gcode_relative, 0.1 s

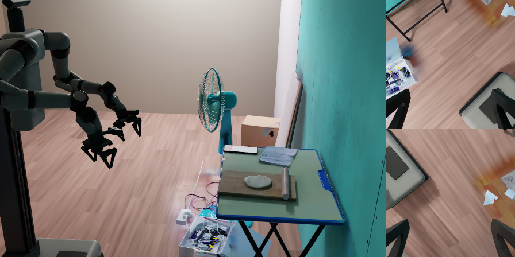R 437 -306 146, 11 14 -98, 80 -60 0, 90. L 457 121 86, 41 -40 -82, -69 -73 0, 89. Base. Camera 890 -1796 835, -7 94 -34, 100 7 0

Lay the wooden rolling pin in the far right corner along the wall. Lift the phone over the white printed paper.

T1 G91 G1 X0.0 Y0.0 Z0.0 A0.0 B0.0 C0.0 S89.4
M100 (base) 4.3 -2.3 0.3
